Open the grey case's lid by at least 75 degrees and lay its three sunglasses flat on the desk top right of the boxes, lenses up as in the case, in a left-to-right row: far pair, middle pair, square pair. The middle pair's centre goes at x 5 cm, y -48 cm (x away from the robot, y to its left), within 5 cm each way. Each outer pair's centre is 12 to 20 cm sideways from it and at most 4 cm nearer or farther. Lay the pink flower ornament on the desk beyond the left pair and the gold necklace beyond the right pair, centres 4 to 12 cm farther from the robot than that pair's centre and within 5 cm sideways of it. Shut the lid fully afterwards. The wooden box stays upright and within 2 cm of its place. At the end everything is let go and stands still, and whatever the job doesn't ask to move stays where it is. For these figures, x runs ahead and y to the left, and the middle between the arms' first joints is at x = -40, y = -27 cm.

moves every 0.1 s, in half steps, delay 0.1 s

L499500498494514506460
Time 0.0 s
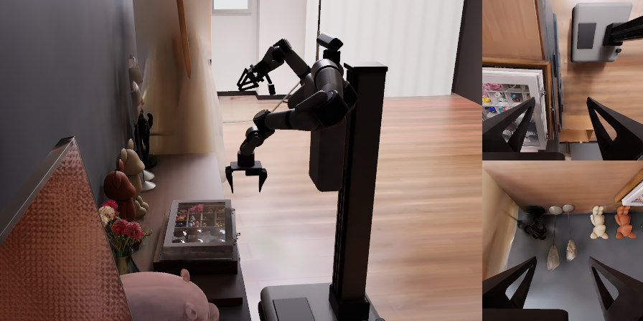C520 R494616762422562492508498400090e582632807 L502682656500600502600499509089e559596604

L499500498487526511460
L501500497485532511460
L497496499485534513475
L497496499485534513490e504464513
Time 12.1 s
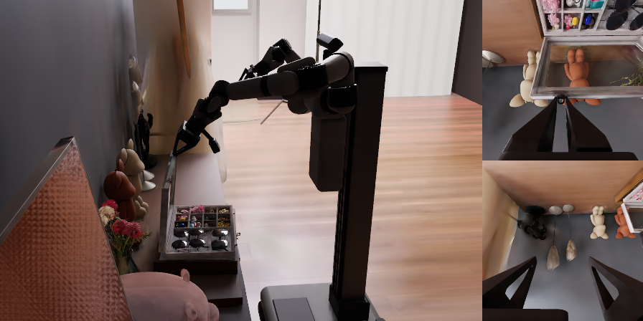C520 R494616762422562492508498400090e582632807 L443645646441580496504498400014e547577617

L492502509504502492500
L496504508502502493500
L498502507
L501504508
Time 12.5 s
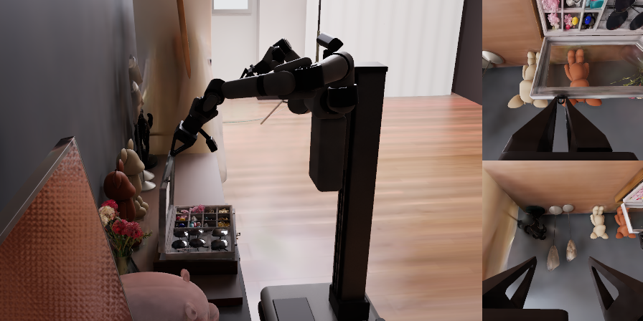C520 R494616762422562492508498400090e582632807 L442645646443582496504498400014e545577618

L501504508
L502504508
L502504508
L502502508
L502502506
L501502504
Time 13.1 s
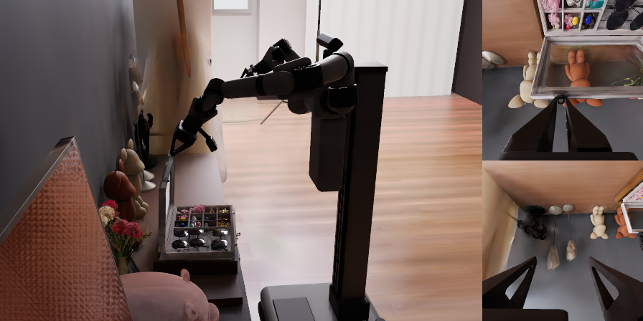C520 R494616762422562492508498400090e582632807 L441645647443582497504499400014e545577618

hold
hold
L501502502502500499540
L501502502502500499540
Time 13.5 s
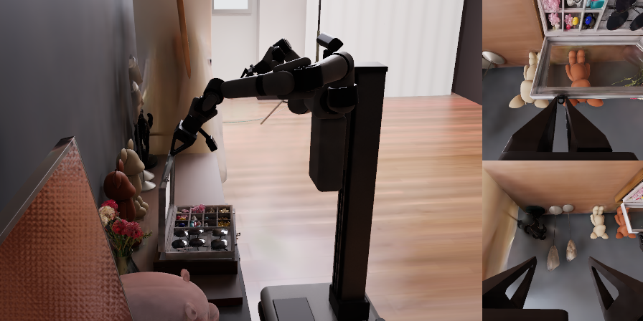C520 R494616762422562492508498400090e582632807 L441645647443582497504499400020e545577619

L503506497499500498528
L503506495499500498508
L503504497
hold
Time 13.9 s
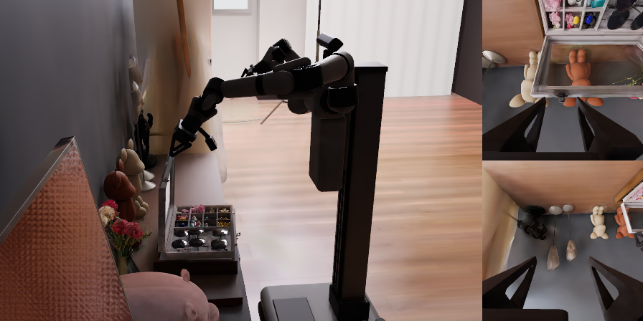C520 R494616762422562492508498400090e582632807 L441644647443582497504499400052e545577619

hold
L513484500
L523468501
L547478502
L564498502
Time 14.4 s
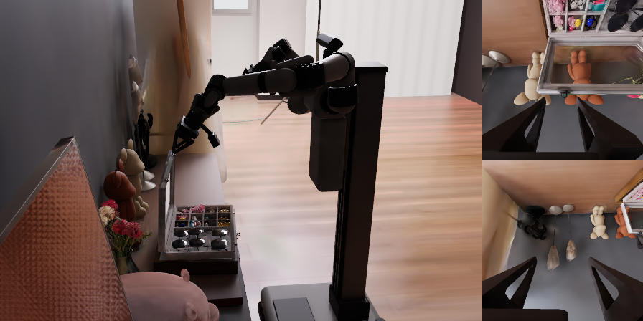C520 R494616762422562492508498400090e582632807 L444641649444583499502500400052e547575618

L558514502
L544530498498496494500
L536544501499496492500
L539556504498498488500
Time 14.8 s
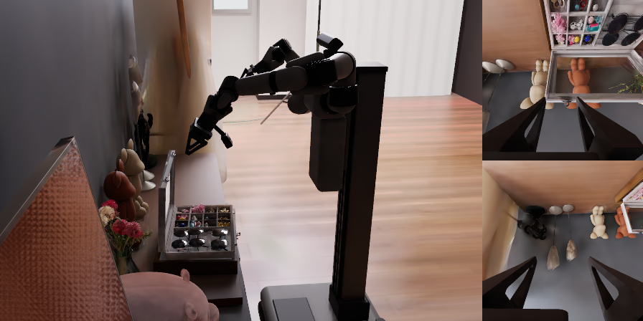C520 R494616762422562492508498400090e582632807 L455645651446584498503500400052e553573616

L527568504500498481500
L509572501501498477500
L501580504500500473500
L502554506500500481500
